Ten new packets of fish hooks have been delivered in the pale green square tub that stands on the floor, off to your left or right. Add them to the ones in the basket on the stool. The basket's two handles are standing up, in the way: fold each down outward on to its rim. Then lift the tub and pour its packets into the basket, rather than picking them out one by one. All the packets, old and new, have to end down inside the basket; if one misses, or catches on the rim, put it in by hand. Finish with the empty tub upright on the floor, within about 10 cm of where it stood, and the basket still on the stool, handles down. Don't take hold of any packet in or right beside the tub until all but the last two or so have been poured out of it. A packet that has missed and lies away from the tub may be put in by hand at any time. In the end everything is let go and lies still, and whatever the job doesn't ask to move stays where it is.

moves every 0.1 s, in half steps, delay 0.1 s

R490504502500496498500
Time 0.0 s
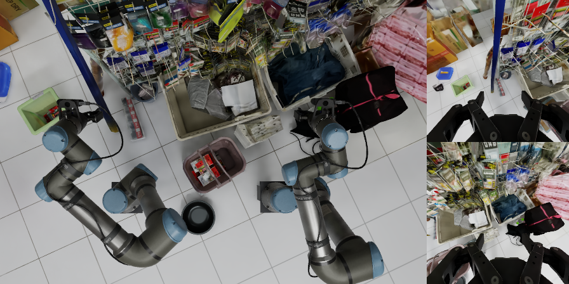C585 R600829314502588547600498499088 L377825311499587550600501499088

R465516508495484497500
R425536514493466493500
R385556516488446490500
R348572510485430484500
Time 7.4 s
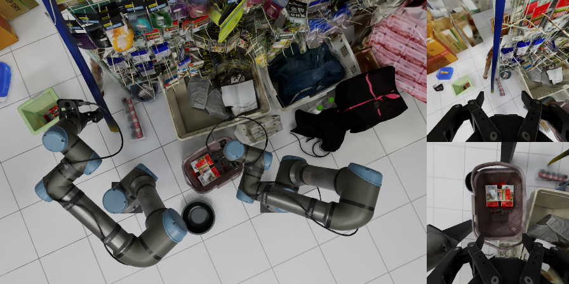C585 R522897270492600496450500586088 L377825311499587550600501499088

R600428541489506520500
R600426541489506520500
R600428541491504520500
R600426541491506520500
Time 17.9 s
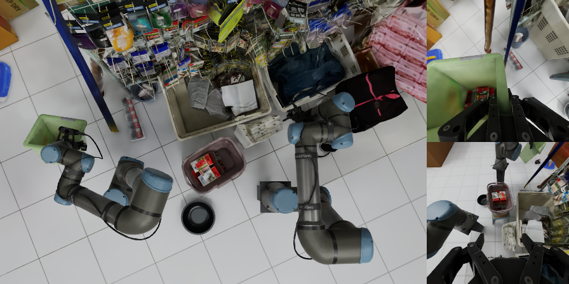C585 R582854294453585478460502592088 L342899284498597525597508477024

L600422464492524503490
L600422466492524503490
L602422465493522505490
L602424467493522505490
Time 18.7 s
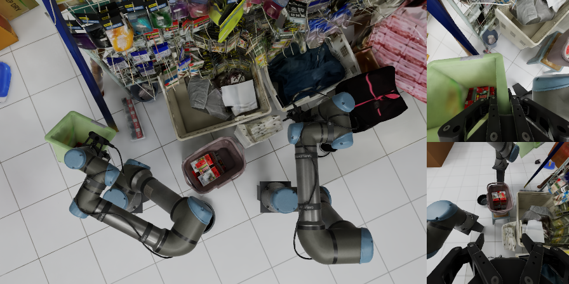C585 R582854294453585478460502592088 L379871271500599516586508449024

L605424471495522505490
L605424471495522505490
L604424469495522505490
L605424471495522507490
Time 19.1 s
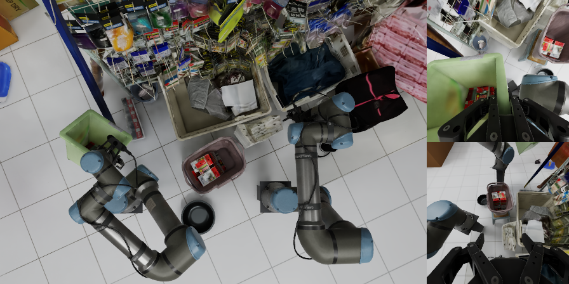C585 R582854294453585478460502592088 L399857266499599513577509437024

L605424471497522505490
L605426473497522505490
L605426473497522505490
L597432476497520505490
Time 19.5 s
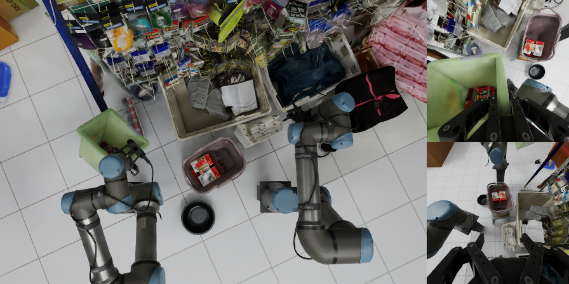C585 R582854294453585478460502592088 L418843260497599510567510427024

L590436478497518505490
L578446481497516505490
L574448482497516505490
L543470489498510502490
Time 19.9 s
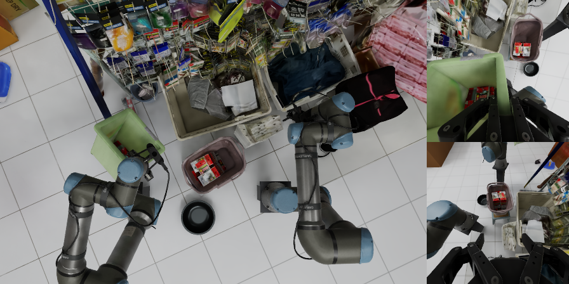C585 R582854294453585478460502592088 L434832256495600509558510419024

L517486495
hold
hold
hold
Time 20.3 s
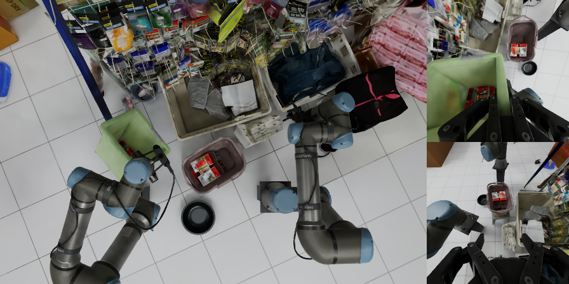C585 R582854294453585478460502592088 L438829255495600508555510417024

L505508507500506502490
L522530525501522508490
L548564547501546518490
L578600558500568526490
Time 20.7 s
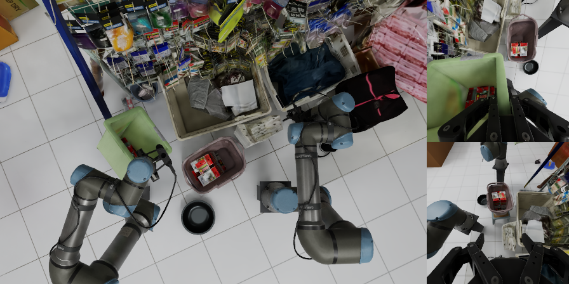C585 R582854294453585478460502592088 L441833258493599509548512413024

L604630552501584534490
L623654533502596538490
L632670503504602540490
L627674473504600540490
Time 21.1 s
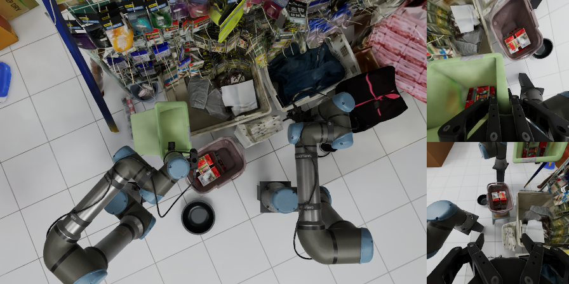C585 R582854294453585478460502592088 L460857266479596519493518402024

L611662450506592538490
L586640440508580535490
L560610442508564527490
L534570458505540517490
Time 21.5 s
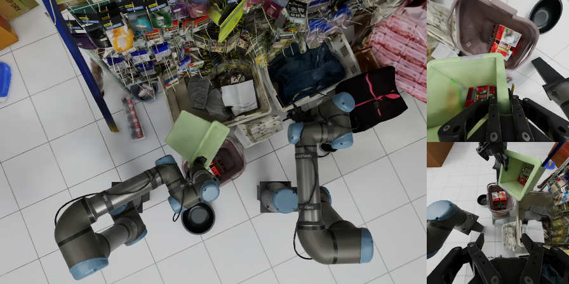C585 R582854294453585478460502592088 L479885258473589537438513422024

L513532480501518508490
L503508495
hold
hold
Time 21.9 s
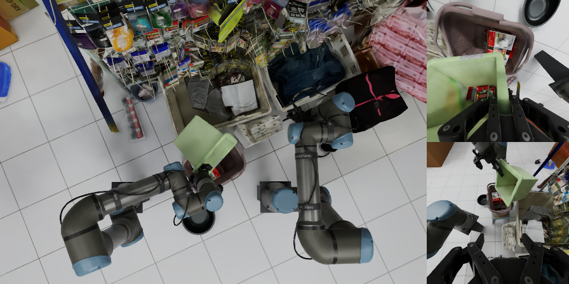C585 R582854294453585478460502592088 L482891254473587541428510431024

hold
L502502500509498507490
L502504498517496516490
L503506495524496524490
L503508493525496526490
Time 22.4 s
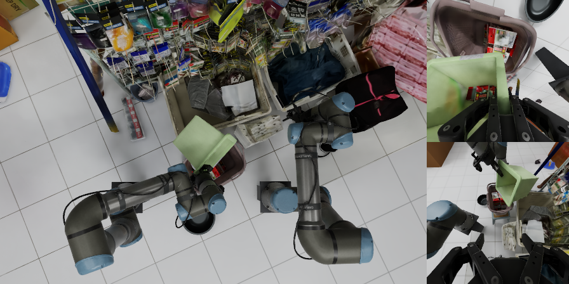C585 R582854294453585478460502592088 L482892254467582547429511431024

L503508493525496526490
L503510493524494524490
L505504495522496523490
L505500495520496521490
